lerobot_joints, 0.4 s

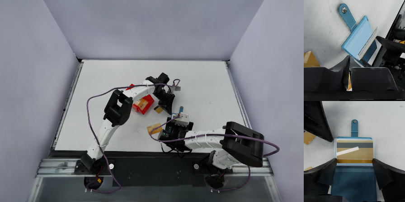R joints 65 87 31 -16 66 68, 225 -147 37, 88 -25 -39, -26 -97 4, 84. L joints -40 143 119 -51 46 -1, 305 -104 34, -32 -66 -68, -57 -44 69, 0. Camera -110 8 857, 51 0 -86, 0 -100 0
{"right_j1.pos": 65.5, "right_j2.pos": 87.4, "right_j3.pos": 31.1, "right_j4.pos": -16.4, "right_j5.pos": 66.0, "right_j6.pos": 68.0, "right_grip.pos": 89, "left_j1.pos": -39.9, "left_j2.pos": 142.7, "left_j3.pos": 118.8, "left_j4.pos": -51.0, "left_j5.pos": 45.7, "left_j6.pos": -1.3, "left_grip.pos": 0}

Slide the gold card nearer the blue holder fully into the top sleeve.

{"right_j1.pos": 65.5, "right_j2.pos": 87.3, "right_j3.pos": 31.1, "right_j4.pos": -16.0, "right_j5.pos": 65.5, "right_j6.pos": 67.7, "right_grip.pos": 77, "left_j1.pos": -39.9, "left_j2.pos": 143.6, "left_j3.pos": 119.8, "left_j4.pos": -51.7, "left_j5.pos": 46.1, "left_j6.pos": -1.6, "left_grip.pos": 0}
